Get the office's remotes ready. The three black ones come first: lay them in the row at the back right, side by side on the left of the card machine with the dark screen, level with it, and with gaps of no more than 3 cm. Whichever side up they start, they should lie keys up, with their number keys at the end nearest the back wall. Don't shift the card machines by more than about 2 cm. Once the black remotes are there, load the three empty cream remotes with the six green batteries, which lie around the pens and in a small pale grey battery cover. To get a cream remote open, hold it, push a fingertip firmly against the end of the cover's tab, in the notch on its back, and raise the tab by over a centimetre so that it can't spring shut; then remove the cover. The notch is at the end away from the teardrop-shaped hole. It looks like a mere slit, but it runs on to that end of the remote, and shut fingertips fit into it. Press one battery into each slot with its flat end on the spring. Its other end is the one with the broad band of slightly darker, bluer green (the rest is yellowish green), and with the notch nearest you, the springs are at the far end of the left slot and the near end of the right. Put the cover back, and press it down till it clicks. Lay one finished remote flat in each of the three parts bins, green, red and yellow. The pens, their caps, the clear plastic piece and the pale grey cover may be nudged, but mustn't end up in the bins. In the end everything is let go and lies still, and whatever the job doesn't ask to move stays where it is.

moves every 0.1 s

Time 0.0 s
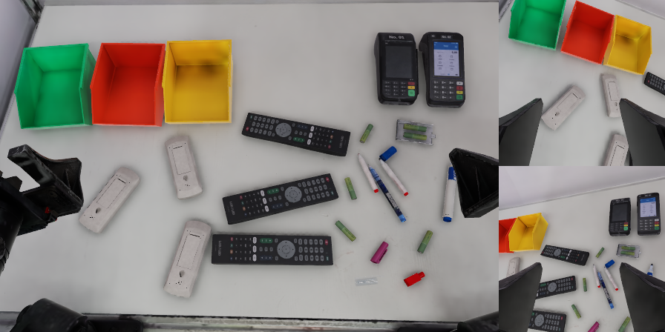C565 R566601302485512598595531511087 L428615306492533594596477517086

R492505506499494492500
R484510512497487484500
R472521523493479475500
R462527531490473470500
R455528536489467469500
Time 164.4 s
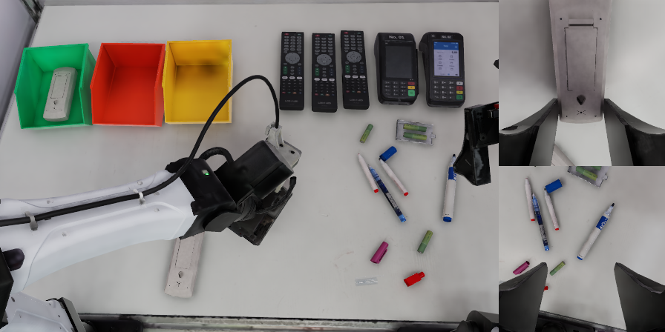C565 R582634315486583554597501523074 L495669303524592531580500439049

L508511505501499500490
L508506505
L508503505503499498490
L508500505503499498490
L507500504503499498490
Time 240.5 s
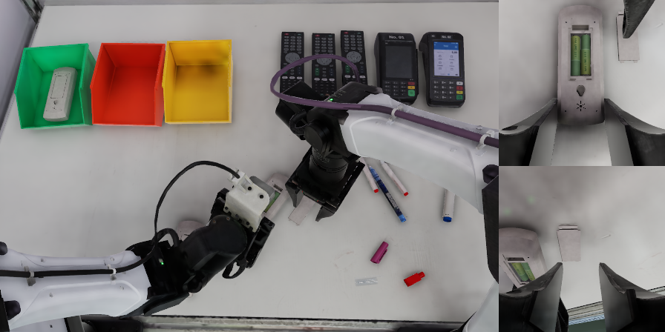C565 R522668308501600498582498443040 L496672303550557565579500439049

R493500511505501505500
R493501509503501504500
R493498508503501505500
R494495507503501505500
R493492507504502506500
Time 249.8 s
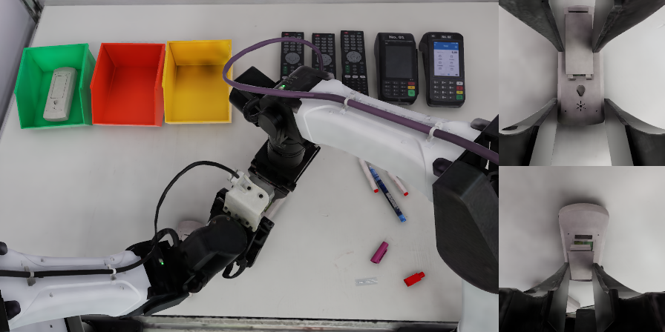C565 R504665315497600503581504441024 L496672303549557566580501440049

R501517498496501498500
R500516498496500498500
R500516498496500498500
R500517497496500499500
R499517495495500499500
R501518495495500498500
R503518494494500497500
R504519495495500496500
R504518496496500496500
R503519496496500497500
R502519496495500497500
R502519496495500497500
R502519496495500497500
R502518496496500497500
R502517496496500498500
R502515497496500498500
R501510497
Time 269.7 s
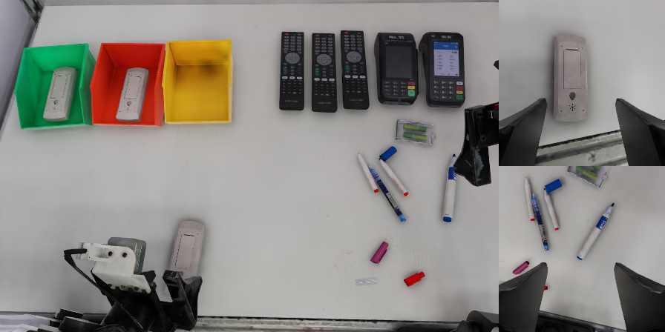C565 R582634315486583554597501524074 L465658278526551582596475485078

hold
hold
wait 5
L503507497498500502493
L505514496497500505493
L504523496498499510494
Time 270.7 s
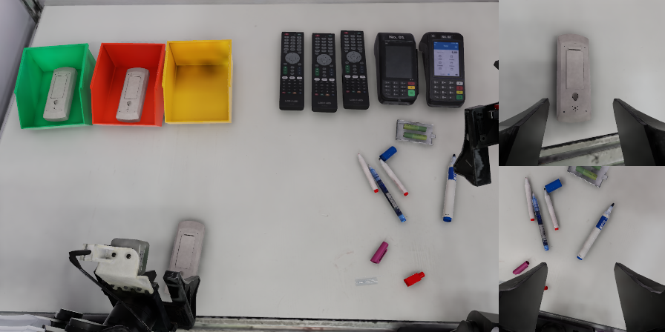C565 R582634315486583554597501524074 L465659279524551582597480485072

L503529496498499513500
L502529496498499513500
L501526496497499510500
L502519496497499506500
L503515496497499503500
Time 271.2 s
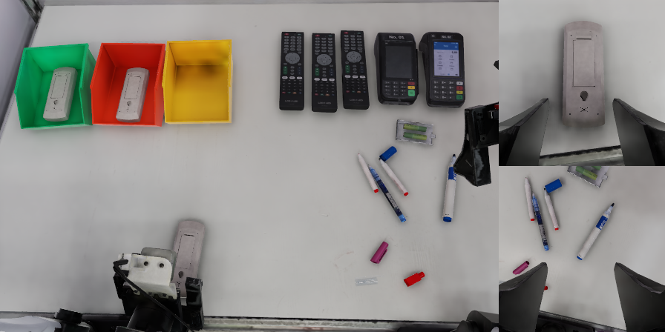C565 R582634315486583554597501524074 L464668279513552584599498486071

L501512496497499503500
L501510496496499502500
L501507496496500501500
L502505496496500500500
L501505496496500500500
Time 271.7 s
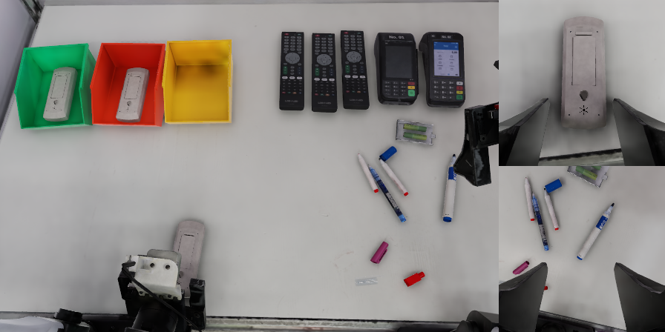C565 R582634315486583554597501524074 L464670279511552585599500487071

L500504496497500501500
L500504496497500501500
L500504496
L500503497
L501501498
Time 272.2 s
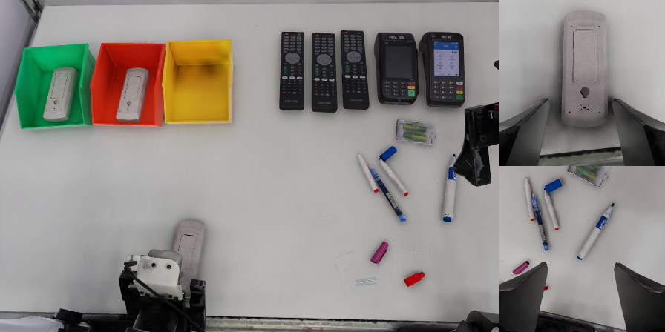C565 R582634315486583554597501524074 L464671278510554583599501487071

hold
hold
hold
L501499500500500499460
L501499500500500499460
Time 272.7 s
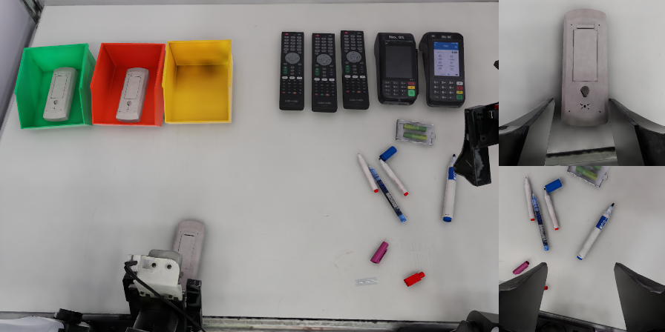C565 R582634315486583554597501524074 L464671278510555583599501487055

L501499500500500499470
L501499500500500499482
L501499500500500499482
L501499500500500499482
L499487501500500494490
L497474502499500489490
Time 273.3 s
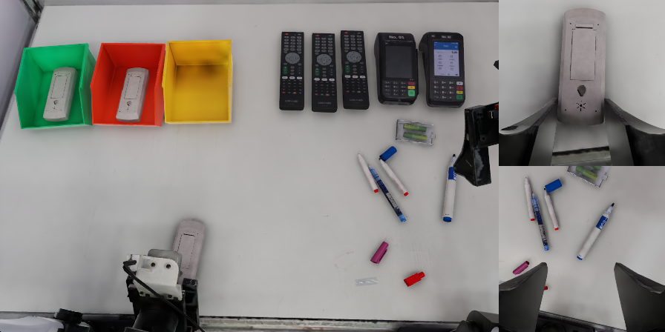C565 R582634315486583554597501524074 L465670278512555582599497487049

L497470502500502487490
L495472503502504490490
L504474502502508491490
L515470501503513488490
R488504499494511506494 L523473508505515490490
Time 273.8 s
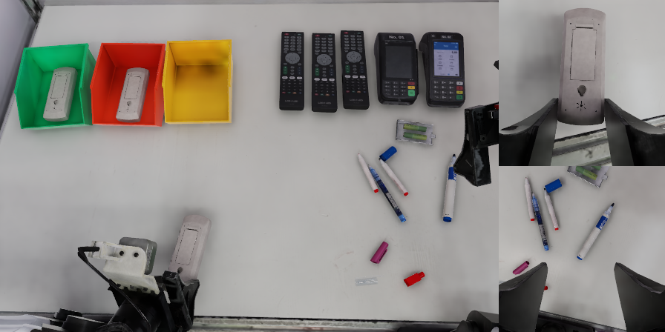C565 R582634315487583554597501523074 L468658277531554578594473481049

R476508498487522512494 L527480516507514494490
R457513500479529515492 L529490523509514501490
R441515502474531517500 L535494523509516504490
R433516503472534514487 L543491524510520503490
R430517502470536511489 L550487525511523502490
